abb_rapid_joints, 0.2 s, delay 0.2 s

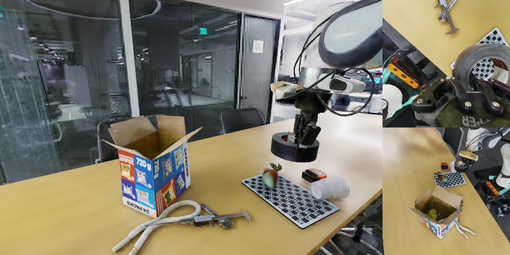R joints 18 -33 -25 -152 -12 125 132, 392 -37 268, 8 7 -99, 77 -63 2, 28. Camera 55 429 489, 88 -37 -29, -40 -92 -2
MoveAbsJ [18.3,-32.5,-24.9,-151.5,-12.3,125.2,132.1], vmax, fine, tool0;
g_MoveTo 27.6;

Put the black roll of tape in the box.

MoveAbsJ [27.7,-14.2,-19.6,-127.4,-2.0,118.3,138.1], vmax, fine, tool0;
g_MoveTo 0.0;
